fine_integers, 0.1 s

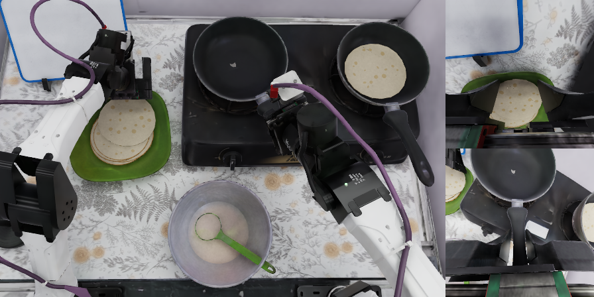R 379 -146 201, 75 27 -60, 43 -89 14, 30. L 518 216 38, 44 0 -90, 2 -100 1, 92. Camera 145 -3 852, 26 -3 -96, -1 -100 3
37872,-14557,20138,-26560,-7094,-13653,2951,51759,21578,3790,30543,390,7057,9180

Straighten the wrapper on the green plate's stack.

37874,-14558,20139,-26561,-7093,-13655,0,50195,22329,2991,30741,683,6679,9180
